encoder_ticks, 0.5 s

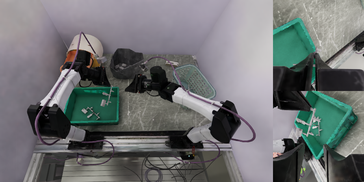R joints 42 84 58 2 -25 41, 258 49 230, 34 87 -36, 49 -49 -72, 41. L joints -5 85 76 -53 35 -1, 302 173 210, 31 -62 -72, -34 -78 53, 7. Camera -125 37 852, 51 -4 -86, -1 -100 4
2525,2999,2711,2071,1761,2509,41,1987,3014,2908,1440,2452,2041,7

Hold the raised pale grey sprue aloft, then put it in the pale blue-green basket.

2525,2999,2711,2071,1761,2509,42,1897,2916,2822,1724,2390,1704,0
